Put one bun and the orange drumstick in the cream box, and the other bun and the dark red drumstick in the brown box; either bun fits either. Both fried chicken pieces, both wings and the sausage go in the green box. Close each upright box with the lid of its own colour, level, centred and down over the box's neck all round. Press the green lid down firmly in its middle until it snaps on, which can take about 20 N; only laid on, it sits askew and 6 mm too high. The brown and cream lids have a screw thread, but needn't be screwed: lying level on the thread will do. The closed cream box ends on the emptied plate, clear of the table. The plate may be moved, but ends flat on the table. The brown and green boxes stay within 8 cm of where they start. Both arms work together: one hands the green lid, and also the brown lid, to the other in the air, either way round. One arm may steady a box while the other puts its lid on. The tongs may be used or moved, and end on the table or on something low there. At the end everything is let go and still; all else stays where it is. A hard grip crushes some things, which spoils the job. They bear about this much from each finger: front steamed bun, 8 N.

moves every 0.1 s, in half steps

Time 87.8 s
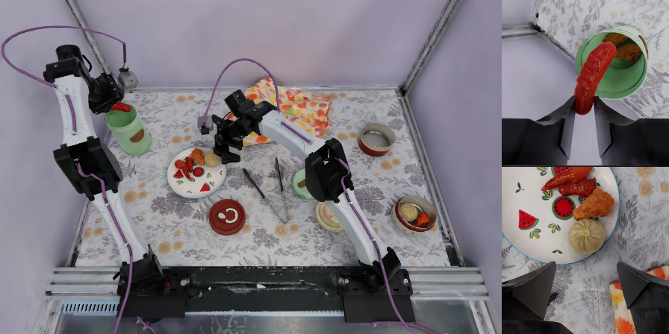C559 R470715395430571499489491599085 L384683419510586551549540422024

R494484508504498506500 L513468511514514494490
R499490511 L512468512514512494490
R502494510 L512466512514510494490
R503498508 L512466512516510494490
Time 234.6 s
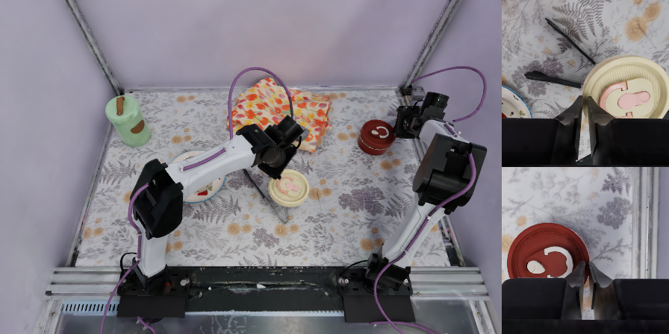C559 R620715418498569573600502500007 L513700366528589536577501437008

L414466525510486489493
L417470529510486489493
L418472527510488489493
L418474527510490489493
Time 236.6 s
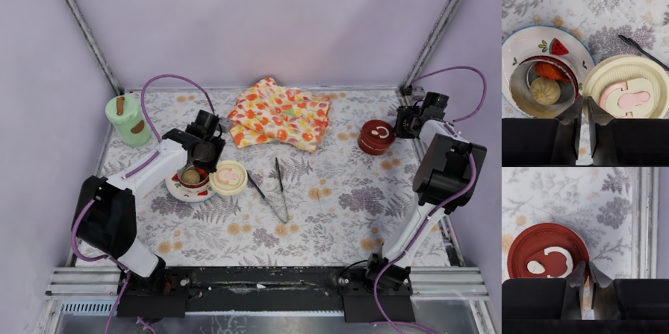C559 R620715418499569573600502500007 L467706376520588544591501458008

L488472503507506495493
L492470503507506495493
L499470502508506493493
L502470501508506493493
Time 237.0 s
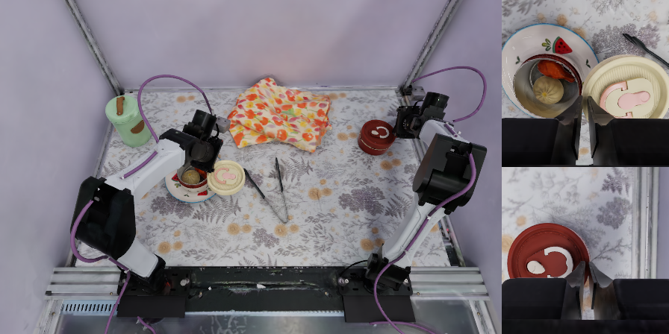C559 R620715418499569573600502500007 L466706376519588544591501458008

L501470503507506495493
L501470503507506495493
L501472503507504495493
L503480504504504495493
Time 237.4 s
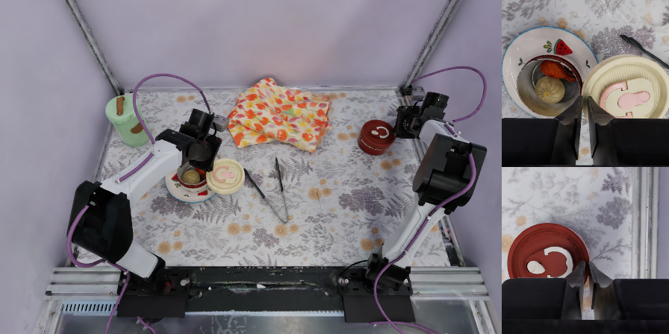C559 R620715418499569573600502500007 L466703376522586546590500456008

L504488502
L504496502
hold
hold
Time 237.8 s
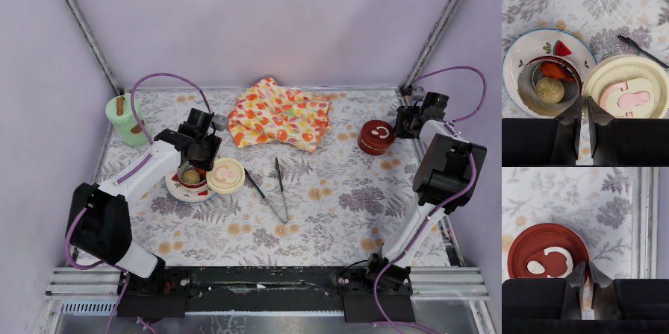C559 R620715418499569573600502500007 L466703376523585547589500455008

hold
hold
hold
hold
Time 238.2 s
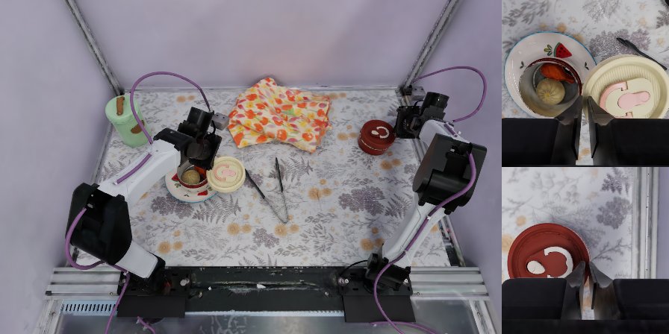C559 R620715418499569573600502500007 L466702376524585547589500455008

L498506499
L498506499
L498506499
L498506499
L498506499
L498504499
L498504499
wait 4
L491502505
L481502506
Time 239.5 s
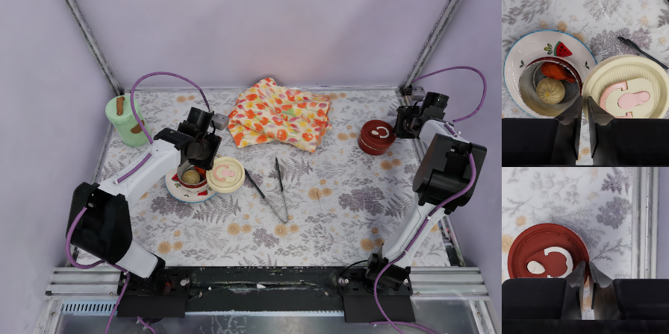C559 R620715418499569573600502500007 L466702377523585547590500456008

R500500500500500500514 L458506517
R500500500500500500512 L442508523
R500498500500500500511 L428510529
L422512531500506500493
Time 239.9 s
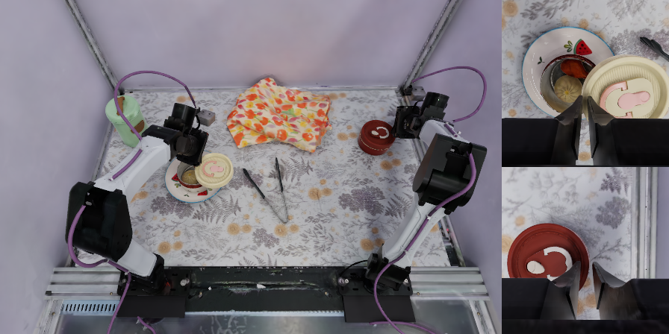C559 R620715418499569573600501500019 L455703381521586547591500460008

L444510524500508500493
R500490504 L447508526503510499493
R501484507 L448506530504512497493
R501482507 L460502527504512497493
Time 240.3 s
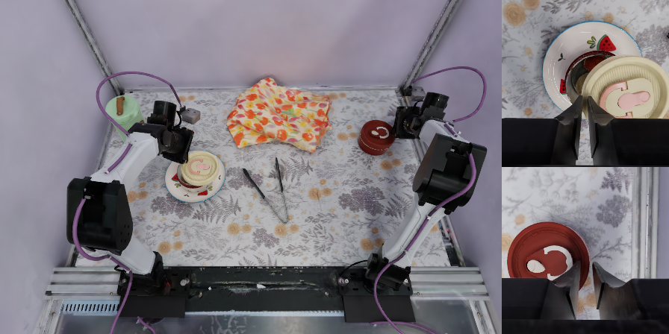C559 R620716417499570572600502500019 L444706384521586546592499460008

R503460512 L463508526505510498493
R506440519 L476512522505512498493
R506420514 L489516514506512496493
R505410504 L495520515506508496493
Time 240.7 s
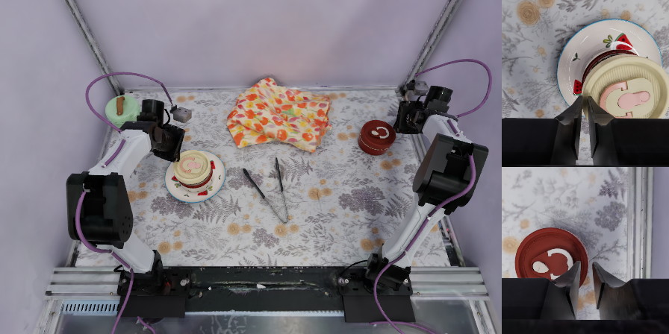C559 R620709419499569572600502500019 L438707387521586546591499459008

R496418480498500499521 L505516509505508498493
R492426465496500500521 L511516505504508497493
R486444442493498501515 L510516498501506498493
R483460430491498500500 L509516495499506497493
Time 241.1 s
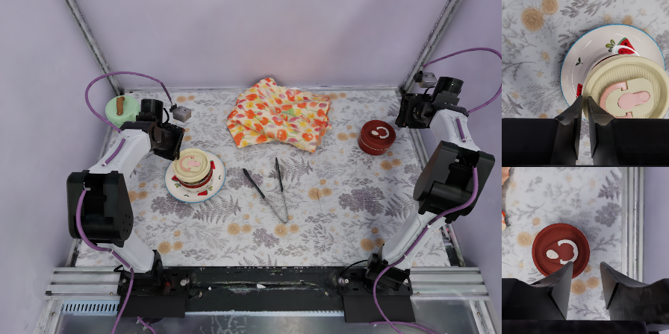C559 R620699415500569572600501499039 L438708388522585547591500458008

R486476438492498498500 L509516495
R482496436489496499500 L510516494
R485510444488496501500 L509514495
R487518445488496501500 L506508496
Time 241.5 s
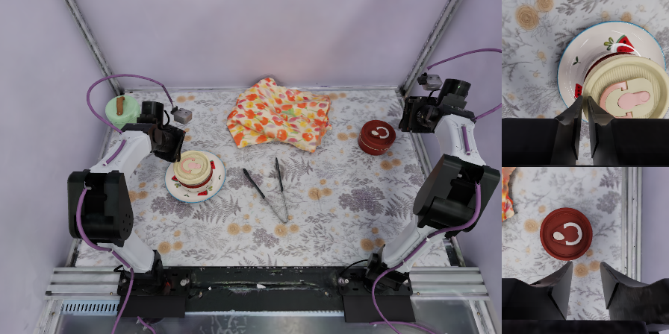C559 R617693404500570571600501499039 L438709387523586546590499456008

R490512453491496500500 L504502500
R492506463494496499500 L504502502
R494504477494494499500
R495510487494494499500 L503506499
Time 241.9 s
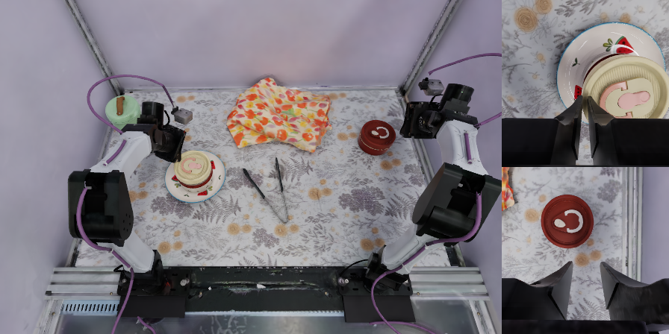C559 R617692399501571570600500499039 L438710388524585547590499456008

R496516494493496501500 L501510498
R497516496495496502500 L501516498
R496514498 L501518498
R497514501 L502514501
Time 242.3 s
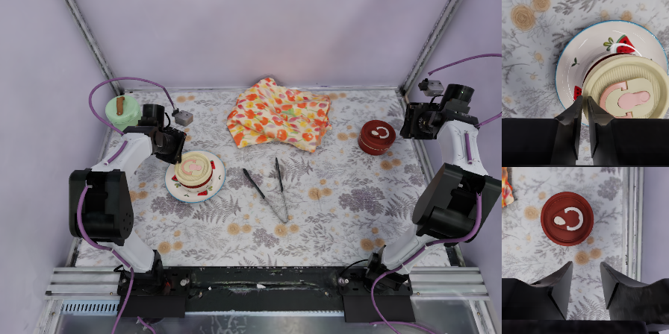C559 R617692398501572569600500499039 L438712387524585546590499455008

R497514501 L502512501
R497512501 L502512501
R497512501 L502510501
R496512503 L501510498
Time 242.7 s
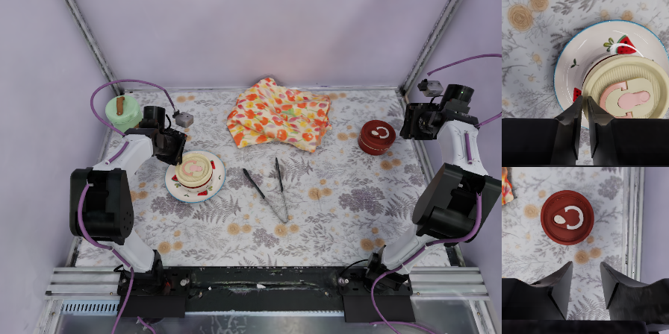C559 R616693398500572569600500500039 L439714388525585546589499455008

R498510504 L500506500
R499510502
R499506502
hold
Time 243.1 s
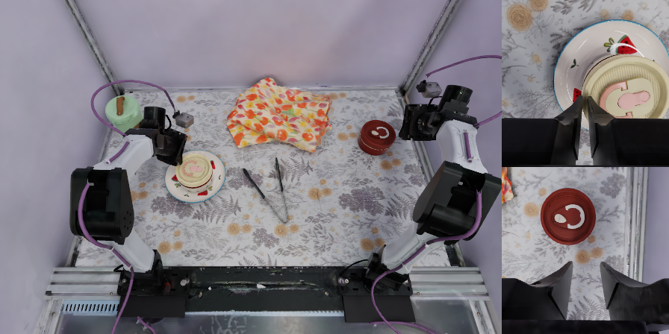C559 R616694398499573568600501501039 L439714388525585546589499455008

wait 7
L498500499500498500517
L498500499500498500517
L498500499500498500515
L498498499
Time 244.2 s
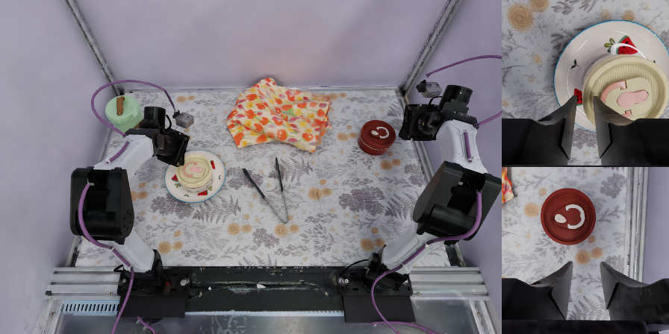C559 R616694398499573568600501501039 L439714388524585547589499455023

L499490502
L501484507
L502464510
L503446512
L502426505
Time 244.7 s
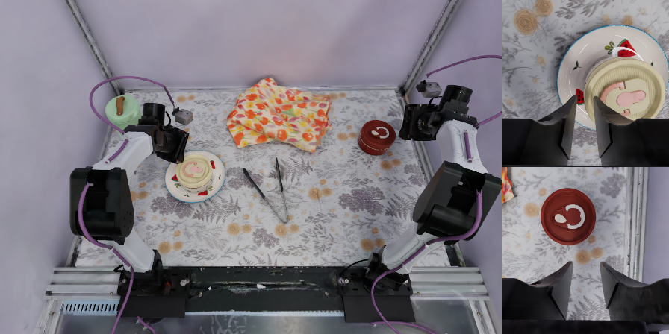C559 R616694398499573568600501501039 L439710390524585548590500455023

L499418493
L492422465496500500516
L491422445496502500516
L484426428499502502512
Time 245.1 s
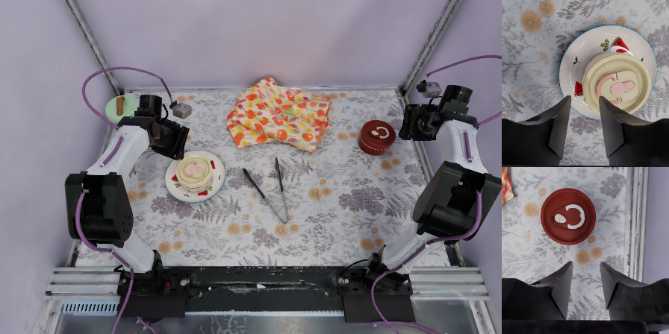C559 R616694398499573568600501501039 L439703387524586546590499455039

L481434424
L479448430
L482472440
L485488444493504501500
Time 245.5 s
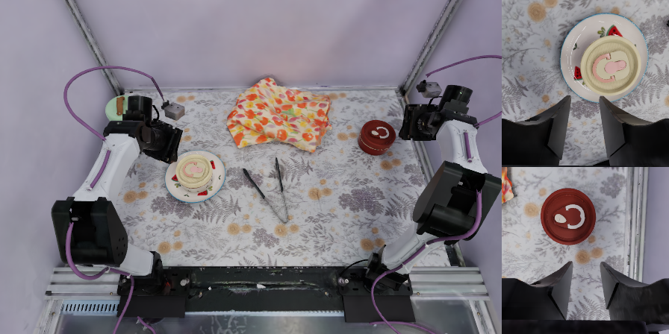C559 R616694398499573568600501501039 L436695379523584549590501456039

L489494450493504501500
L488492452496504500500
L490488457
L492486463
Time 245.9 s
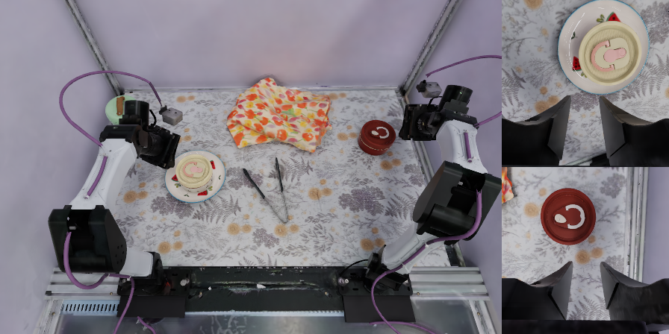C559 R616694398499573568600501501039 L435694375522585547590501456039

L493488468
L496490467
L496490467
L496490467
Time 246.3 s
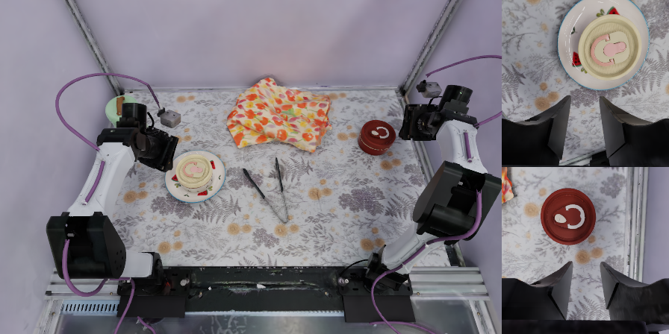C559 R616694398499573568600501501039 L434694372522585547590501456039

L498490472
L499490479
L502492483497504496500
L502494483497504496500
